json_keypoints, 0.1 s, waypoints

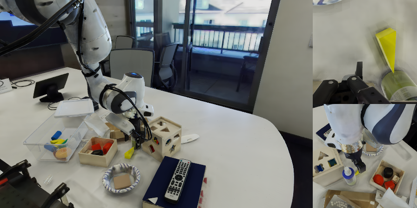R 589 -65 75, 2 12 -99, 16 98 12, 68. Camera -1 -543 642, 78 45 -44, 50 -87 -1
{"arm": {"points": [586.8, -78.7, 194.1, 582.1, -107.8, 69.7, 595.8, -21.5, 80.2]}}

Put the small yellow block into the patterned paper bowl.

{"arm": {"points": [570.1, -75.9, 181.2, 565.4, -104.1, 56.7, 578.8, -18.0, 67.6]}}
